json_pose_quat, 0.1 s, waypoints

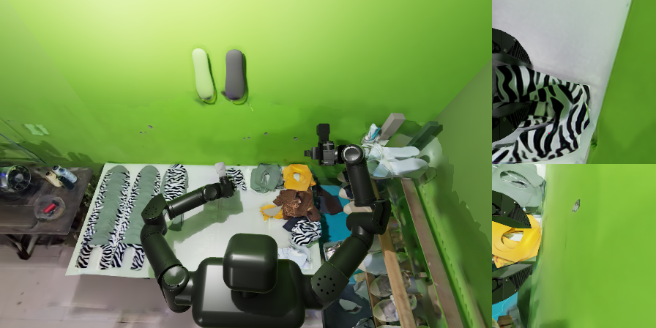R 624 -297 279, 56 5 -83, 9 -100 0, 52. L 548 139 24, 43 10 -90, 30 -95 3, 53. Camera -91 15 1328, 52 1 -85, 3 -100 1
{"right": {"position": [0.624, -0.297, 0.279], "rotation": [0.013, -0.954, -0.042, -0.295], "gripper": 0.052}, "left": {"position": [0.548, 0.139, 0.024], "rotation": [0.019, -0.962, -0.149, -0.226], "gripper": 0.053}}

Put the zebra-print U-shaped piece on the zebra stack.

{"right": {"position": [0.624, -0.298, 0.278], "rotation": [0.013, -0.954, -0.043, -0.296], "gripper": 0.053}, "left": {"rotation": [0.017, -0.963, -0.146, -0.226], "gripper": 0.051}}
